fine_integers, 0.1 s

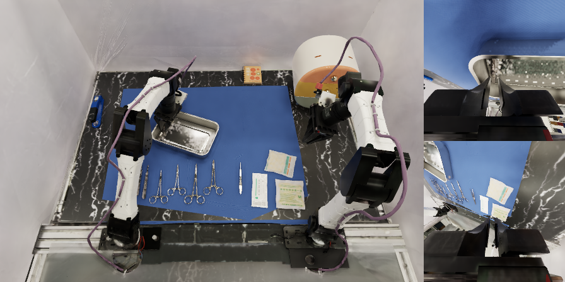R 283 -287 171, 15 42 -89, 1 -91 -42, 13. L 425 222 33, 2 12 -99, -41 -90 -12, 18. Camera -174 15 944, 50 2 -86, 0 -100 -2
28299,-28673,17092,-26970,302,-2084,1251,42523,22236,3269,-29505,6391,145,1789

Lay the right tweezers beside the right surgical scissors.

28303,-28675,17070,-26960,294,-2080,1154,43074,22225,1918,-29525,6343,-164,1793
